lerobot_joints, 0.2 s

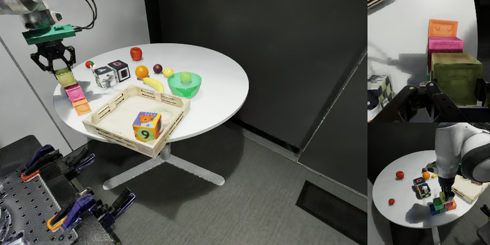R joints 7 17 34 -131 -17 144 -24, 390 352 150, -1 -1 -100, -98 18 0, 48. Camera 206 -426 480, 55 50 -67, 66 -75 -2
{"j1.pos": 7.4, "j2.pos": 17.2, "j3.pos": 33.7, "j4.pos": -131.4, "j5.pos": -17.2, "j6.pos": 144.1, "j7.pos": -24.3, "grip.pos": 54}

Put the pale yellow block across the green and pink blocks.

{"j1.pos": 8.8, "j2.pos": 19.0, "j3.pos": 32.5, "j4.pos": -129.6, "j5.pos": -17.7, "j6.pos": 144.6, "j7.pos": -23.4, "grip.pos": 9}
